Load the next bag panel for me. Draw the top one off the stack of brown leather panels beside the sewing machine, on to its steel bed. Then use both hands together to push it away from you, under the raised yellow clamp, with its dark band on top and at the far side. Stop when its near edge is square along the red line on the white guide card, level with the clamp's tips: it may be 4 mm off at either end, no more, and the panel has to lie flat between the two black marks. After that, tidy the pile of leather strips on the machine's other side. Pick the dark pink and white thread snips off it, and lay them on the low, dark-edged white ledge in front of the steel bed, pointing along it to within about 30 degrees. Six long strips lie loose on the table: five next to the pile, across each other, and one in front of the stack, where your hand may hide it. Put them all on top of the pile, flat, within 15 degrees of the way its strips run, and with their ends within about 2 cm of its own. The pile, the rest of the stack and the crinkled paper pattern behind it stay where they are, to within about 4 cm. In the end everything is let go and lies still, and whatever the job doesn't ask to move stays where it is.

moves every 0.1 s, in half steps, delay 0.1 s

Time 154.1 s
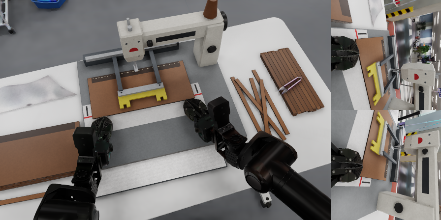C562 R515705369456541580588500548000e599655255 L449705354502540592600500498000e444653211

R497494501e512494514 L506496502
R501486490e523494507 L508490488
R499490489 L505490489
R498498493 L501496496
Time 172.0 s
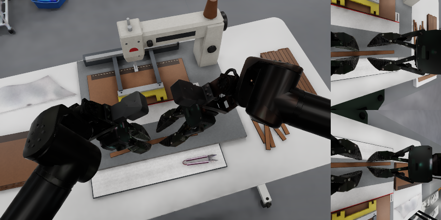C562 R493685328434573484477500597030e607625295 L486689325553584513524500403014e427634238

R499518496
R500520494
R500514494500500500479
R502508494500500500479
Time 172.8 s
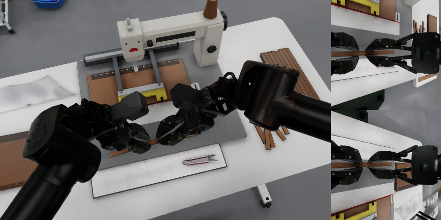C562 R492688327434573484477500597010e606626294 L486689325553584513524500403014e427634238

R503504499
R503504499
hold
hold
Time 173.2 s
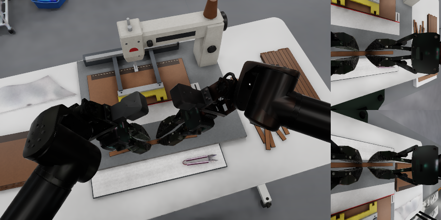C562 R492688327434573484477500597009e606626294 L486689325553584513524500403014e427634238

hold
hold
R501500498500500500519
R501500498500500500519
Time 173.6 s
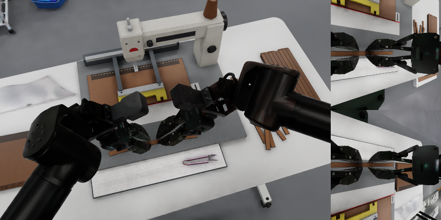C562 R492688327434573484477500597011e606626294 L486689325553584513524500403014e427634238

R499502496500498500515
R497504497500498500506
R498506499
R498506499
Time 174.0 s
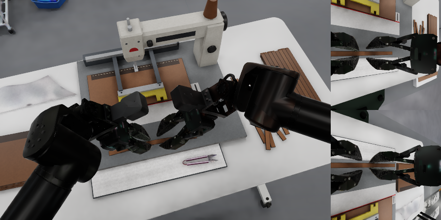C562 R493690327434574484477500597027e607626294 L486689325553584513524500403014e427634238

R497504497499500502481
R497500497499500502481
R496498499500500500486
R496496501
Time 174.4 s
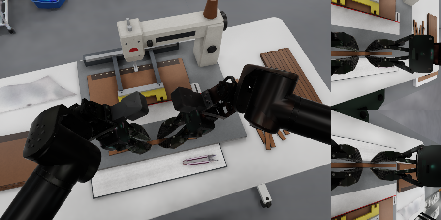C562 R493691327434573484477500597014e607627293 L486689325553584512524499403013e427634238

R496494501
R497494501
R497496501501500503505
R497496501
R498496499
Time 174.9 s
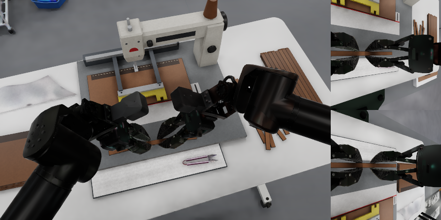C562 R493691327434573484477500597014e606627293 L486689325553584512524500403013e427634238

R498496499
hold
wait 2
L499500502500500500528
L499500502500500500528
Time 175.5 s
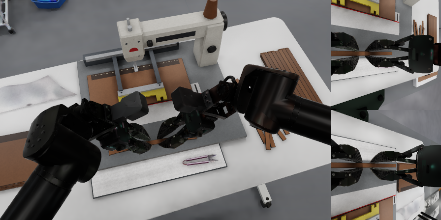C562 R493690327434573484477500597013e607627293 L486689325553584513524500403016e427634238

L500496500500500500522
R504506501 L500492500500500500509
R526504517499510497500 L476488495
R549504530499520497500 L454484488
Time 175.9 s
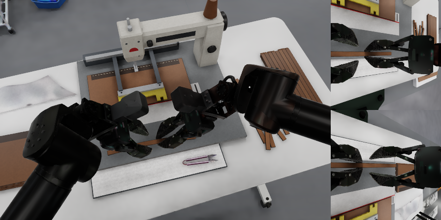C562 R493690327433573485478500597013e608627293 L486688325553584513524500403040e426633237

R562504536501526498500 L437486487
R561502532500524500500 L440488485
R560502531500524500500 L440488485
R560502535500524500500 L436488484
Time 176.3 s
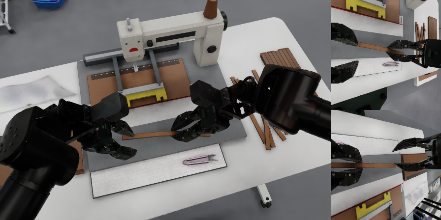C562 R504690334432573496494500600013e616627289 L475685323553584513523500403040e421630233

R560502531498524499500 L436488484
R563504532498524499500 L436490484
R561502533500524500500 L438490485
R563504534500526500500 L438490485
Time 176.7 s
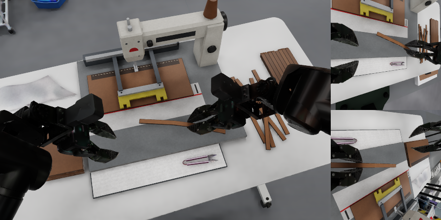C562 R516690341432573508512500599013e624626285 L463682320553584513523500403040e417626228

R561502532500524500500 L438488485
R561504532501524498500 L436488484
R561504533501524498500e522508471 L436488484
R561502532498524499500e520508470 L436490484
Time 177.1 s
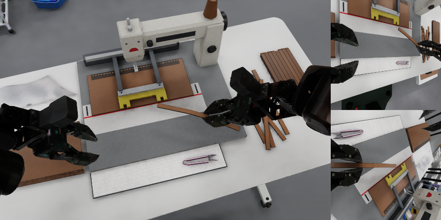C562 R528691348435573520529500596013e630625280 L451679317553584513523500403040e413622224

R561502533498526499500 L461494490
R561502533500526500500 L483500495
R561502532500524500500
R563504532500524500500
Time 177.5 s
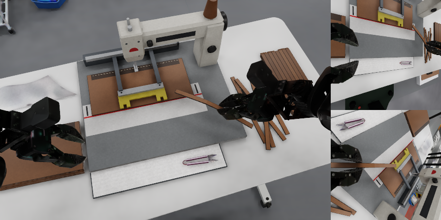C562 R539691355439573531545500589014e633626276 L445678316553584513524500403040e411620222

R563502534500524500500
R563504532498526499500
R563504534500526500500
R563504534501524498500
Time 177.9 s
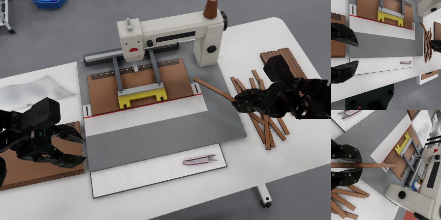C562 R551691361445573541560501580014e637626272 L445679315553584513524500403040e411620222

R565504533499524497500
R563502534500524500500
R565502535500526500500
R563504532498526499500
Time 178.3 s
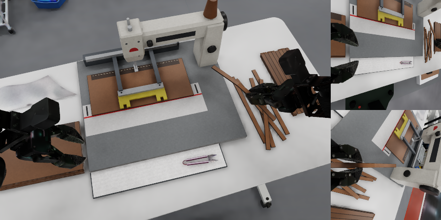C562 R563691368453573550573500568014e638626270 L445679315553584513524500403040e411620222

R561502532500524500500
R561502532500524500500
R561504532498526499500e490518491
R561502533500526500500e487520494
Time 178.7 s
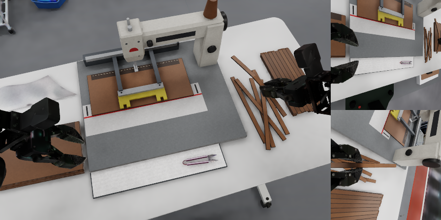C562 R575691375463573557584500554014e638627268 L445679315553584513524500403040e411620222

R559502533499524502500
R561504532500524500500
R561502533500526500500
R558500535499524502500
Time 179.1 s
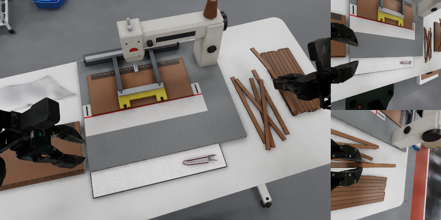C562 R588692382474573563592500539014e636630268 L445679315553584513524500403040e411620222

R548516527500520500500
R537532524500516500500
R516554509500508500500
R506564502
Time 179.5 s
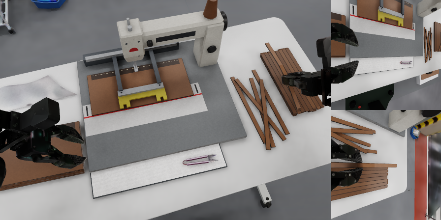C562 R597696387482573566596500526014e634632268 L445679315553584513524500403040e411620222

R497560495
R499550491
R499524496498498499514
R499510496498498499511
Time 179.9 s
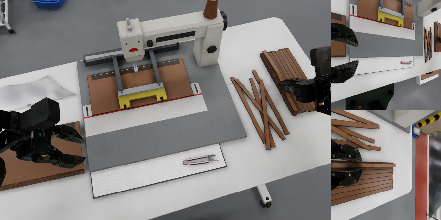C562 R597705387482573566597500526014e631634268 L445679315553584513524500403040e411620222

R500500500500500500508
R501496503
R492476485496506499500
R480454469492512500500
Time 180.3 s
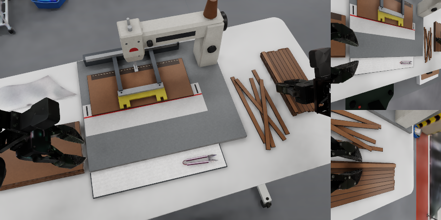C562 R596706386483574565597500525023e631635268 L445679315553584513524500403040e411620222

R466462460493514502500
R464486453492516500500
R459504443488518498500e453548477
R458500447489518501500e442550478
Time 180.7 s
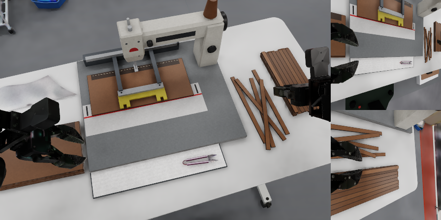C562 R591701377491578562599500514023e628639265 L445679315553584513524500403040e411620222

R472496470494510505500
R479498473495510503500
R483500467494514498500
R469502465494510500500
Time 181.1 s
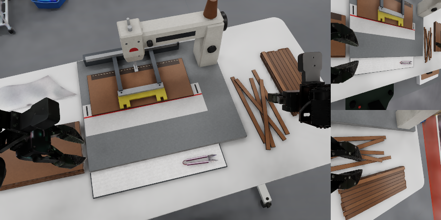C562 R586700370497581558600501504023e620645262 L445679315553584513524500403040e411620222

R485502481496506501500
R490498486497506501500
R491500482496506499500
R485502481496504501500
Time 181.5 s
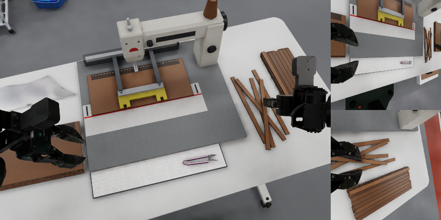C562 R583700365500583556600500498023e614649260 L445679315553584513524500403040e411620222

R490502486497504501500e497502497
R491500487498506499500e499502497
R492502485496504499500
R488502486496502501500
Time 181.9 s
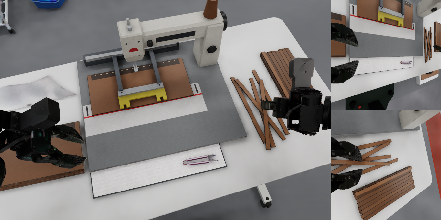C562 R581700363502584554600501495023e613650259 L445679315553584513524500403040e411620222

R493502489
R497500497
hold
hold
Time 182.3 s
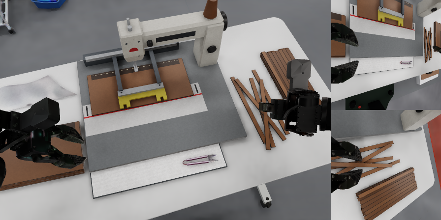C562 R579700361503585553600501494023e611651259 L445679315553584513524500403040e411620222

hold
R499524497
R497544497
R496546492
R498532493
R501514498
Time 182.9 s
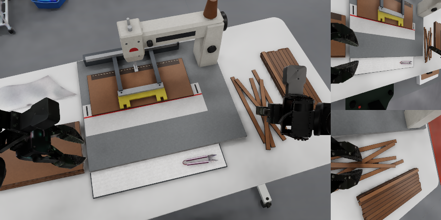C562 R579706361502585553600501494023e612651257 L445679315553584513524500403040e411620222

R501506498
R501502498500500500485
R501504498500500500485
R501504498501500498489
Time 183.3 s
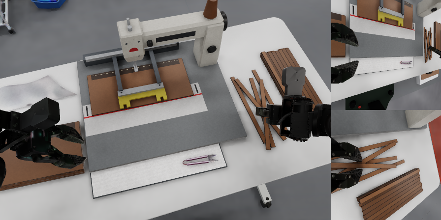C562 R579707361502585553600501494017e612651257 L445679315553584513524500403040e411620222

R503504499
R509464505
R514422510
R529404547503502503505
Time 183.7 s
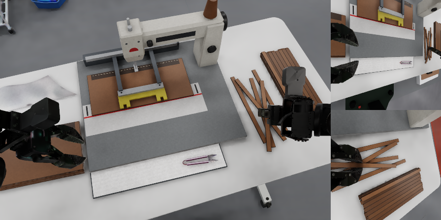C562 R580704360504586551600499494013e612650258 L445679315553584513524500403040e411620222

R543416570
R537452549
R514478521e517484518
Re513492504
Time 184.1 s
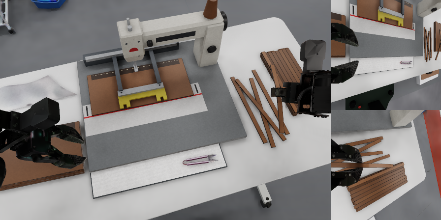C562 R586691369503585553600501493013e613647267 L445679315553584513524500403040e411620222

hold
hold
hold
hold
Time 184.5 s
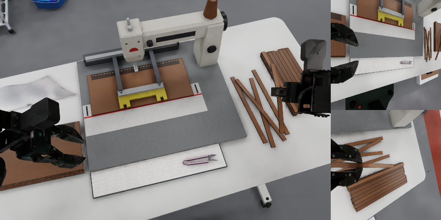C562 R586691369503585553600501493013e614646267 L445679315553584513524500403040e411620222

R509500518500492500500
R520500536500484500500
R535492549501482498500
R533492550501482498500e552442541
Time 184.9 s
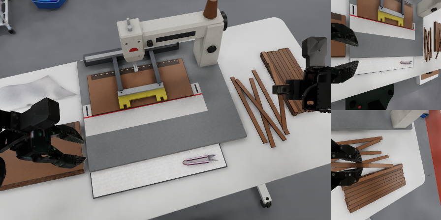C562 R588692373498585552600502501013e618642270 L445679315553584513524500403040e411620222

R533494548501484496500e548438540
R536496547501482496500
R532496545501482498500
R535492549501484498500
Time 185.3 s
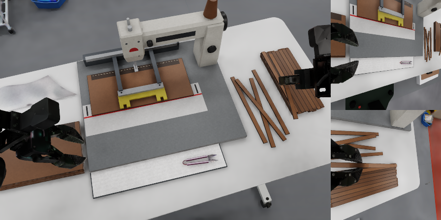C562 R594692382491585552599501514013e626631278 L445679315553584513524500403040e411620222

R531498547501482498500
R531502547501482498500
R521524527501490498500
R510540514
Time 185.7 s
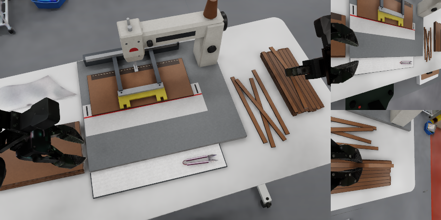C562 R600693390486585551597501526013e629623284 L445679315553584513524500403040e411620222

R501554498
R497558495
R499546496
R497534495
